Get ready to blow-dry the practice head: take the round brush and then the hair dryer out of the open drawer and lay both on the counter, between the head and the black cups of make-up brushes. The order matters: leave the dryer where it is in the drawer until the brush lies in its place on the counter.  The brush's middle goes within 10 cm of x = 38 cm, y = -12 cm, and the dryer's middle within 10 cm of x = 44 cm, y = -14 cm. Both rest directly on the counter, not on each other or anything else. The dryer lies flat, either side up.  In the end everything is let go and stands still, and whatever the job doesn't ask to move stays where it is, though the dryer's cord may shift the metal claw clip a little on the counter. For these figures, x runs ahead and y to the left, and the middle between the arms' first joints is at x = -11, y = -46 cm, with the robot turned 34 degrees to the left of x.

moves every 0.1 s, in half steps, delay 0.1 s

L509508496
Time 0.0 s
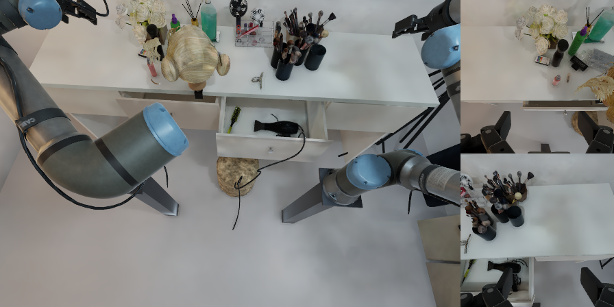C566 R643631413502586551600501493088 L386633428503588547600500495088

L516514491500500502500
L523518486499500504500
L523518486501500506500
L520516490
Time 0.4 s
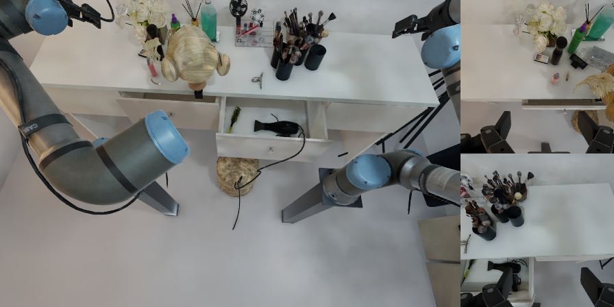C566 R643631413502586551600501493088 L388635427502588547600501495088

L519516490
L519516490500500502500
L523518486499500504500
L523518486
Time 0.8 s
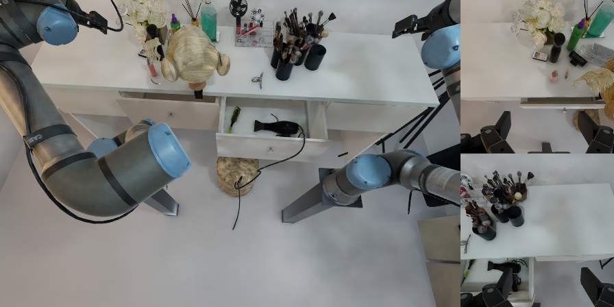C566 R643631413502586551600501493088 L392639424500588547600503495088

L523518486499500504500
L523518488501500504500
L523516488501500506500
L523518488
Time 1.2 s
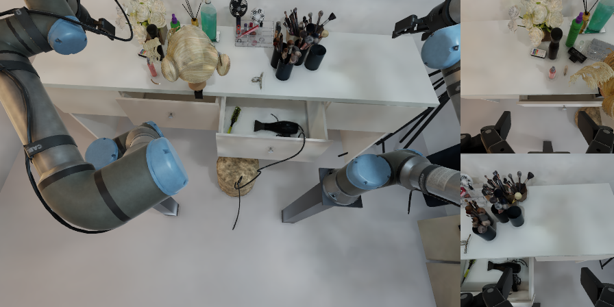C566 R643631413502586551600501493088 L396642422497588547600506494088

L523518486499500504500
L523518486
L523518486499502504500
L523518488499500504500
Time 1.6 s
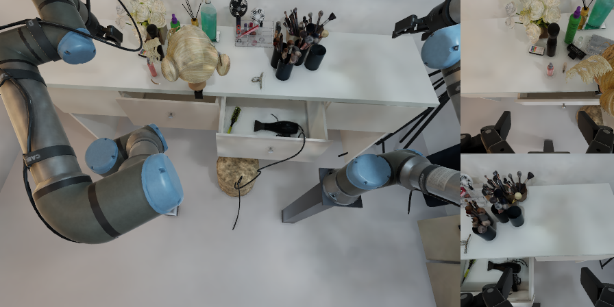C566 R643631413502586551600501493088 L401646420496588547600508494088

L523518488501500506500
L523518488
L521516488
L521516488499500504500
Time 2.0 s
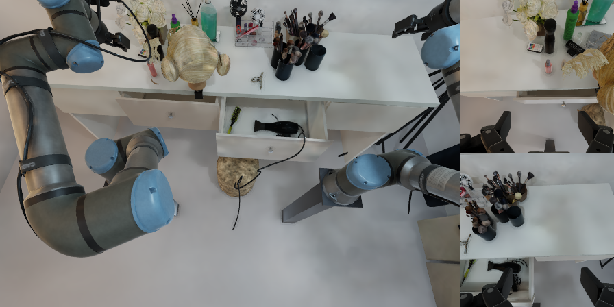C566 R643631413502586551600501493088 L405649417493588547599511494088

L523516488
L525520489
L523520488499500504500
L523518488
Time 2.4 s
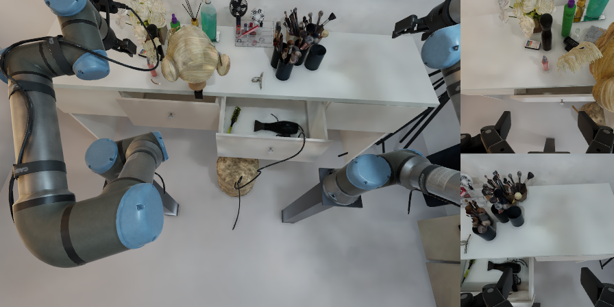C566 R643631413502586551600501493088 L408652416492588546599513494088

L523518486499500504500
L523520488499500504500
L521518488
L520516490
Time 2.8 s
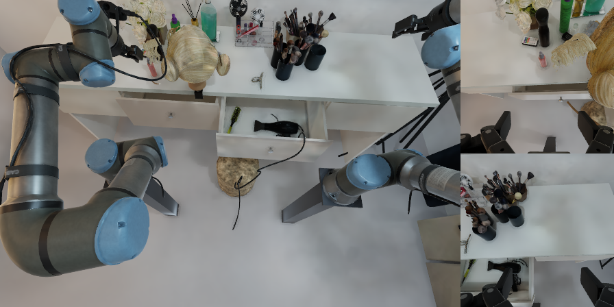C566 R643631413502586551600501493088 L413656413489588546599516494088

L522518490500500502500
L525518489501500504500
L525520489501500506500
L523518488
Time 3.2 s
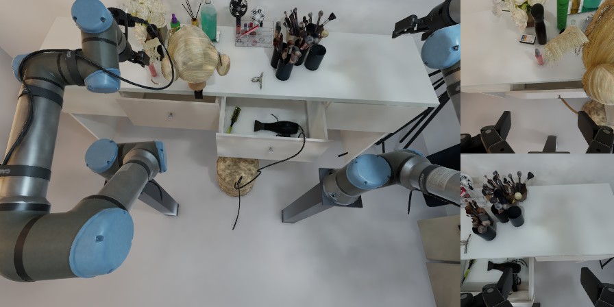C566 R643631413502586551600501493088 L417659411488588546598517494088

L523520488499500504500
L523520488
L522518490499502504500
L522518490
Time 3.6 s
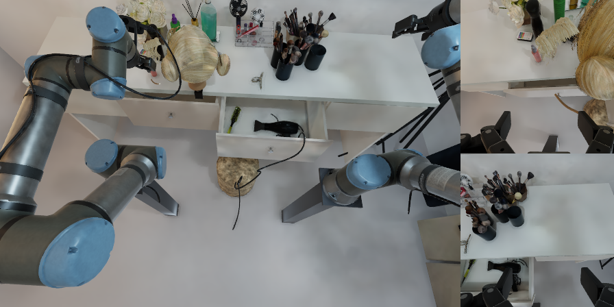C566 R643631413502586551600501493088 L421663409485588546598520494088

L522518490499500504500
L522520490
L522520490499500504500
L522520490
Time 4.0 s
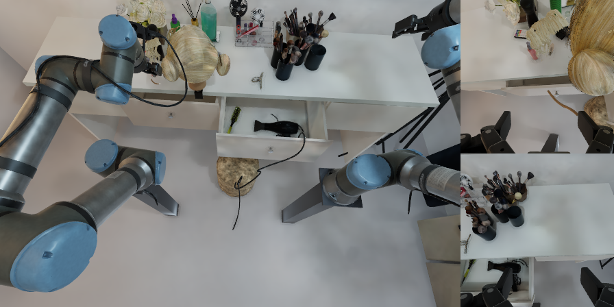C566 R643631413502586551600501493088 L426666407483588545597522493088

L524520491499500504500
L524520491499500504500
L522518490
L522518490499500504500
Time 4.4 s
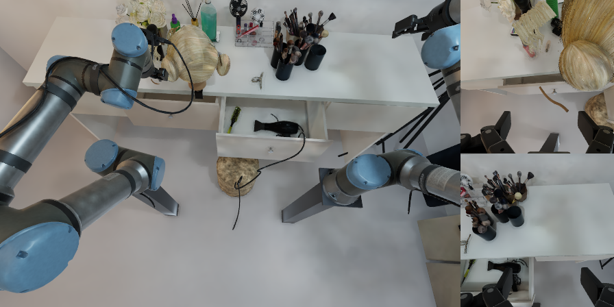C566 R643631413502586551600501493088 L430670405481587545597524493088

L522520492
L524522493499500504500
L524520493499500504500
L524520493
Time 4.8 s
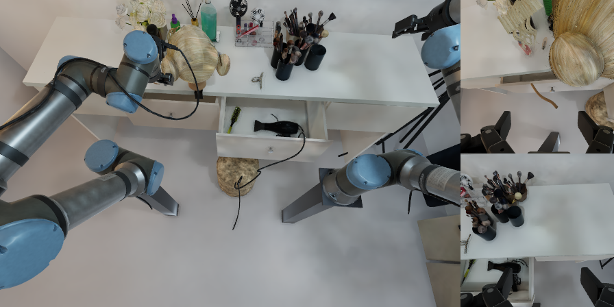C566 R643631413502586551600501493088 L434673403480587544596526493088

L524520493499500504500
L524520493
L522520492499500504500
L522518494499498504500
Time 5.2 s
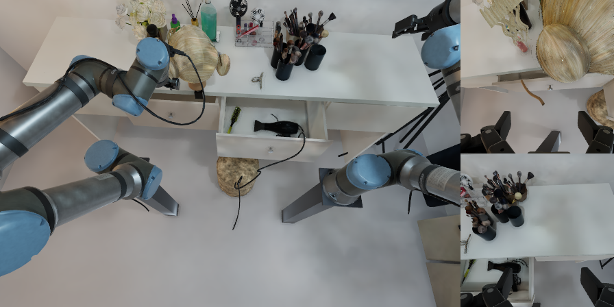C566 R643631413502586551600501493088 L438677402478587544596528493088

L522520494
L526520495499500504500
L526520495
L526522495499500504500
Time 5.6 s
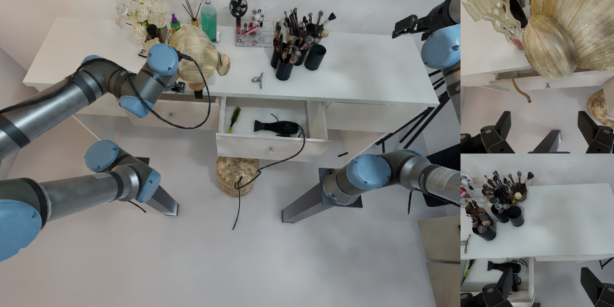C566 R643631413502586551600501493088 L442681401475587543595531493088

L524520495
L524520495499500504500
L523516497501500504500
L523518497
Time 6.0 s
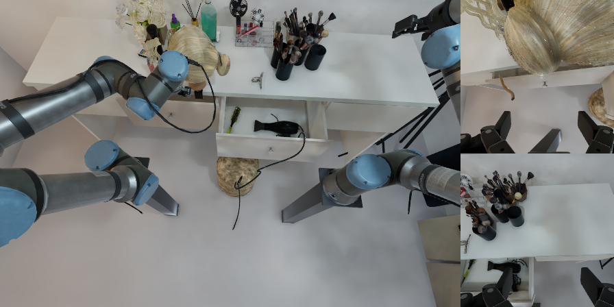C566 R643631413502586551600501493088 L447685400473586543594533493088

L523520497501498504500
L525520497
L525520497499500504500
L525520499
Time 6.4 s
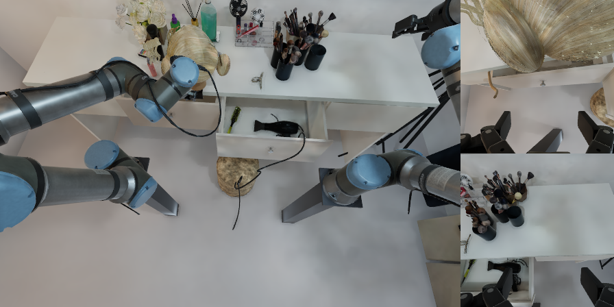C566 R643631413502586551600501493088 L451688399471586543593535494088

L525520499499500504500
L525520499
L523518497499500504500
L523518499500500502491
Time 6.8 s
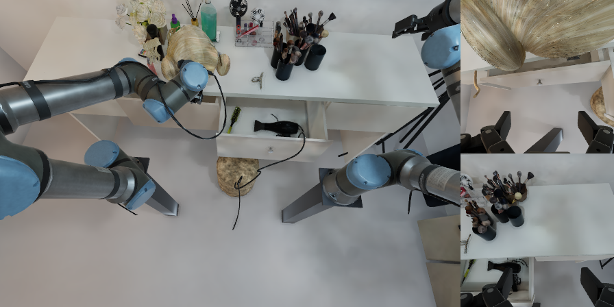C566 R643631413502586551600501493088 L455692398469585542593537493088

L524518501499500504491
L524520501499498504491
L525522499
L525522499499500504500
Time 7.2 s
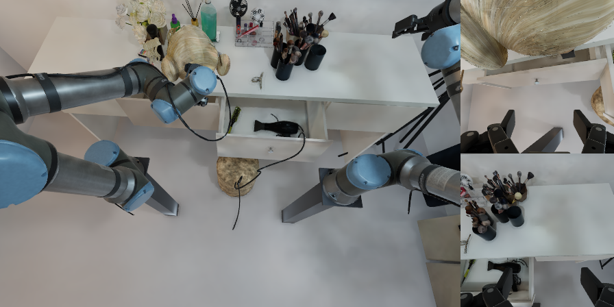C566 R643631413502586551600501493088 L459696398467585541592539493078

L526520501
L526520501499500504500
L522520501
L522520501499498504494
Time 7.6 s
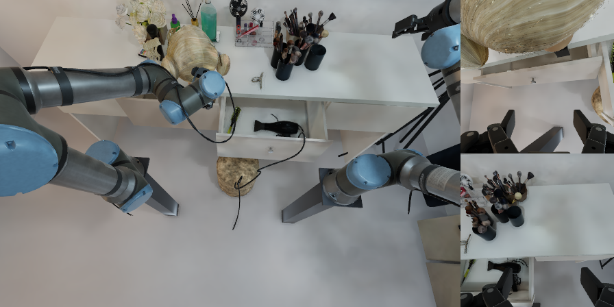C566 R643631413502586551600501493088 L464700398465584541591541493078

L522520501500500502494
L526520501499500504495
L524522501
L526522503499498504500
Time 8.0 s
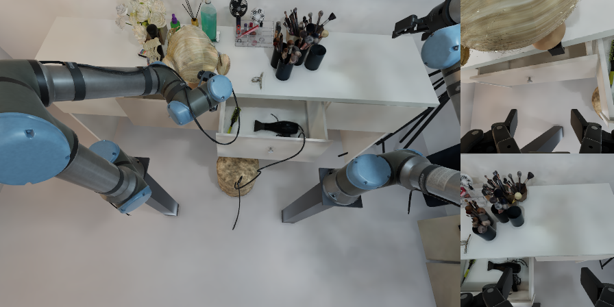C566 R643631413502586551600501493088 L468704398463584540590543493073

L524522503
L526520503499500504500
L522520501
L524520501499500504494
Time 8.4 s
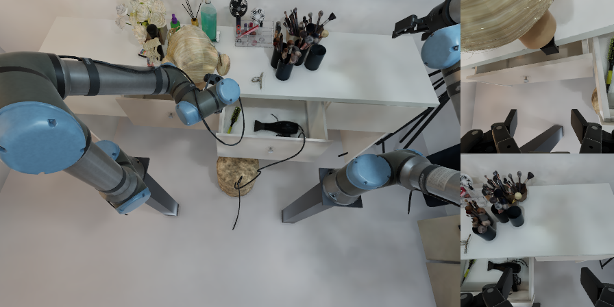C566 R643631413502586551600501493088 L472708398461583539589545493073

L522520503499500504494
L524520503499500504494
L524522503
L526522503500498502500
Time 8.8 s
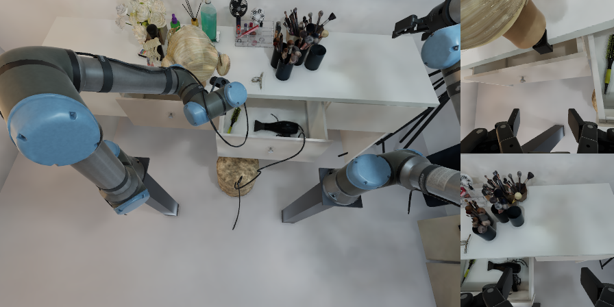C566 R643631413502586551600501493088 L476712398459583539588547493067

L524522503499498504500
L524522503
L522522503499500504500
L522522503499500504494
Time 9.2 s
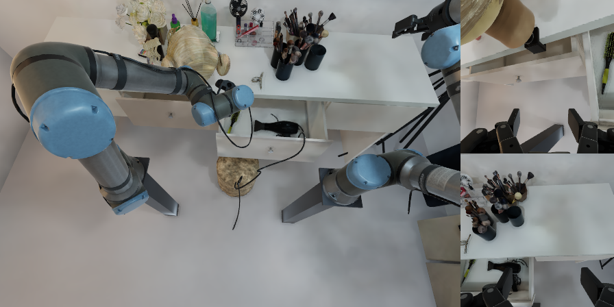C566 R643631413502586551600501493088 L480716399457582538587549493067

L522520503499500504494
L524522503499500504495
L524522503
L524524503497500504500
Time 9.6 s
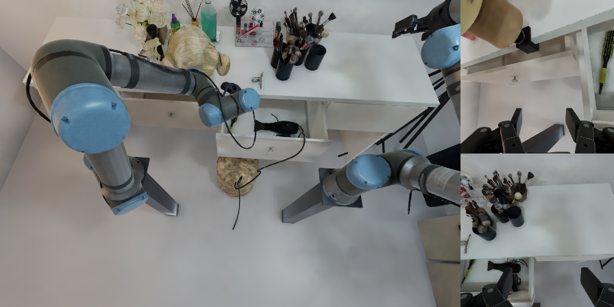C566 R643631413502586551600501493088 L484720399455581538586551493061

L524522503
L524524503497500504500
L522522503
L522522504499500504494
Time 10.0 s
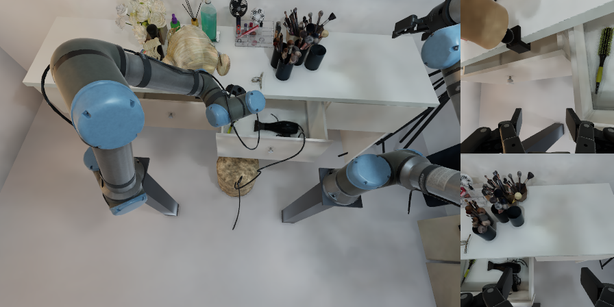C566 R643631413502586551600501493088 L488724400453581536585552492061

L522522504499500504494
L523524505499500504494
L524524503
L523524505497500504500
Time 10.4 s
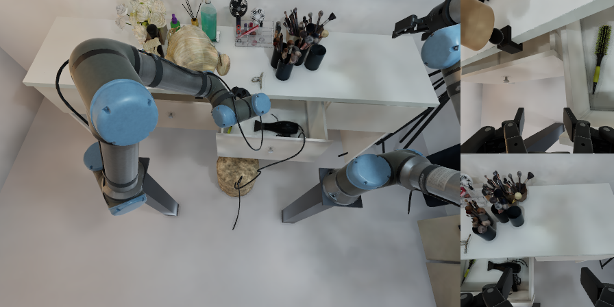C566 R643631413502586551600501493088 L492728400452580536584554492055

L522524504
L523524505497500504500
L522522503
L522522504499498504494
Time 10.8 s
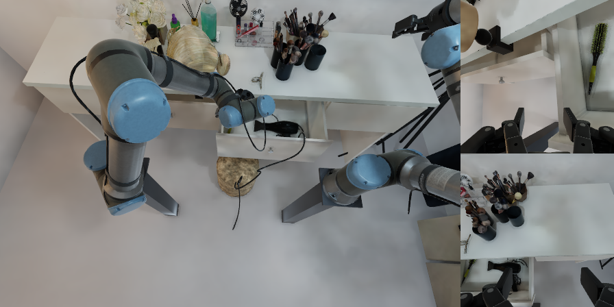C566 R643631413502586551600501493088 L496733401450579535582556491055

L520524504499498504494
L521526506497498504494
L521524506
L521524506497500504500
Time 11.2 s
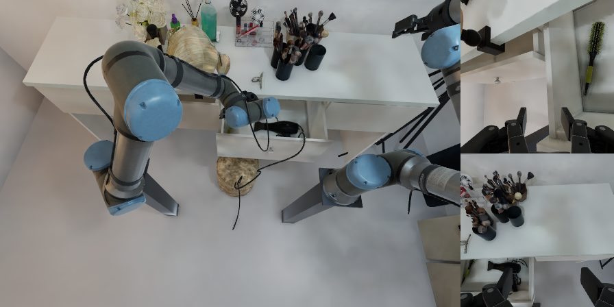C566 R643631413502586551600501493088 L500737402448579534581557491049

L521524506
L521526506497500504500
L519524506
L517524508497500504494
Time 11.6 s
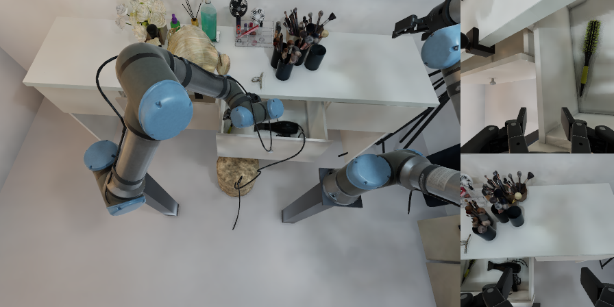C566 R643631413502586551600501493088 L504742403447578532580559490049

L517526508497500504494
L517528508497498504494
L517528508
L517528508498498502500
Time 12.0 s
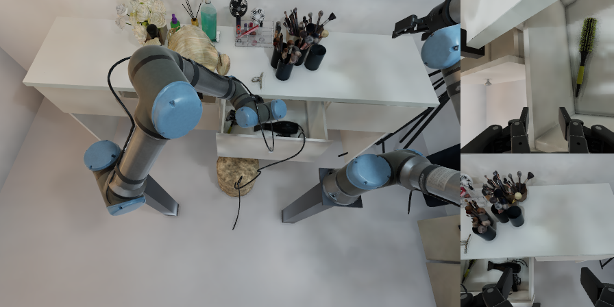C566 R643631413502586551600501493088 L506746405445578531579560490043

L518528510496500501500
L518528510
L514524509497500504500
L513526507497500504493
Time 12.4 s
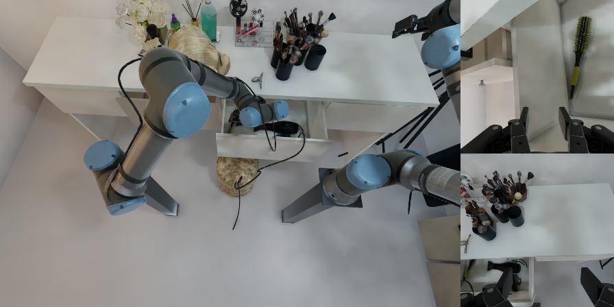C566 R643631413502586551600501493088 L509751406444578529579561489043

L511528508497500504493
L511532508496500501494
L511530508
L511530508496498501500
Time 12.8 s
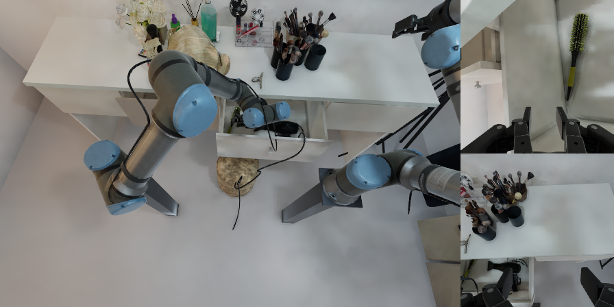C566 R643631413502586551600501493088 L511755408443577528577562488037

L511530508
L510530510
L509528508498500502500
L505526507498500502494
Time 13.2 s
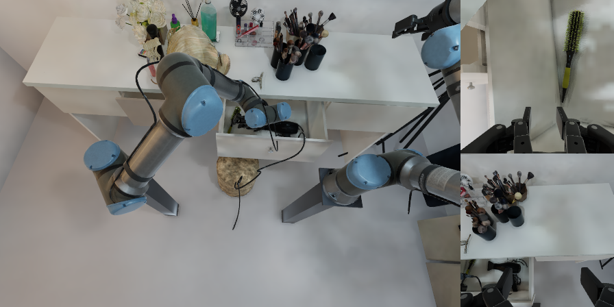C566 R643631413502586551600501493088 L513761409442577526577562487037

L503526505496500501494
L501524504498500500494
L503522505
L501518504498500500500
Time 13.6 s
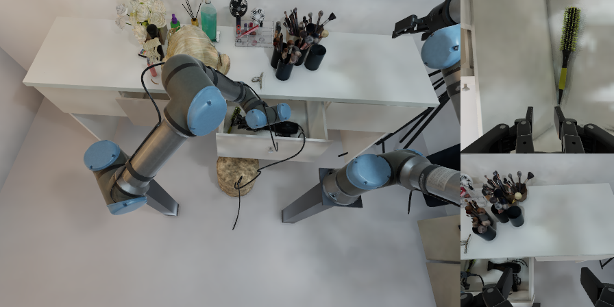C566 R643631413502586551600501493088 L514766410442577525577562486031

L501516504
L501514504
L501514504
L501514504500500502500
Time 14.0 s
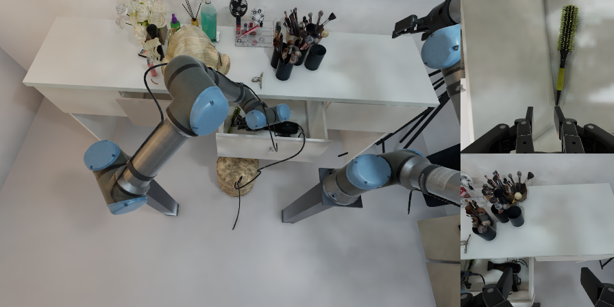C566 R643631413502586551600501493088 L514769411442578524577562485031

L501512504
L500510502
L500510502
L502510502498500500500
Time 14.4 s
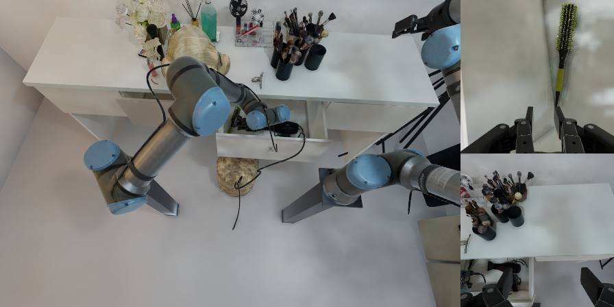C566 R643631413502586551600501493088 L514770411441577524576563485031

L502508502
L502506502
L500506502
L500508502
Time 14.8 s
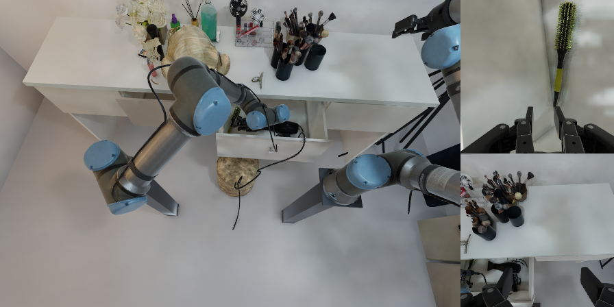C566 R643631413502586551600501493088 L514772411441577523576563485031

L500508502
L502506502
L502506502
L502506502
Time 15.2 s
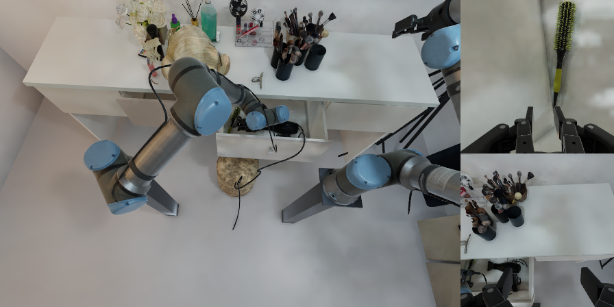C566 R643631413502586551600501493088 L514773411441577523576563485031

L500508502
L502506502498502500500
L502506502
L502504502
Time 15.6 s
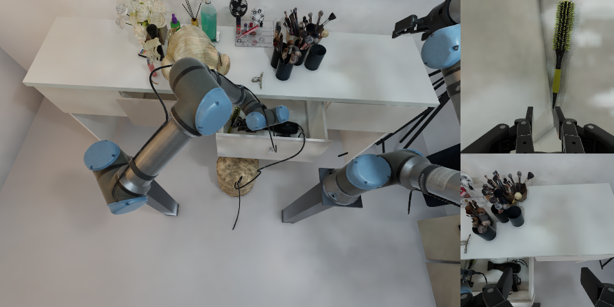C566 R643631413502586551600501493088 L514774412441577523576563484031

L500504502
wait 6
L500512502
L498524502498498502500
L497532504
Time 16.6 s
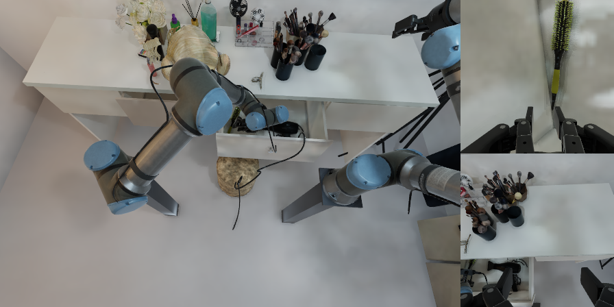C566 R643631413502586551600501493088 L514775412441578523576563483031

L497532504496498499500
L497526504
L497526505496500499500
L495526505
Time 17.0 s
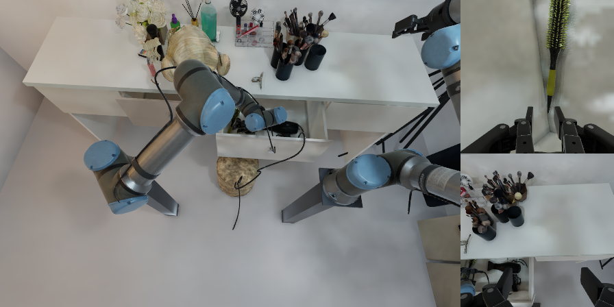C566 R643631413502586551600501493088 L513780413441578521576562483031

L494530507498502502500
L496530507498502502500
L496532507
L496532507496502499500
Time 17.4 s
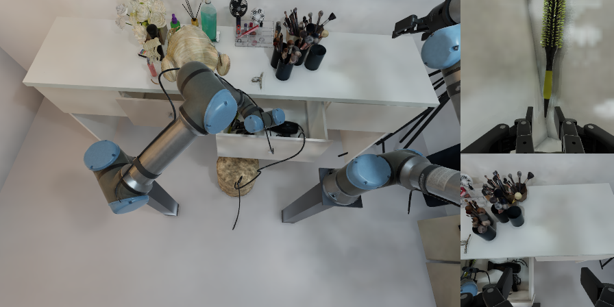C566 R643631413502586551600501493088 L512786413440578520576563481031

L497524505
L494522507
L492524509498500502500
L490528510
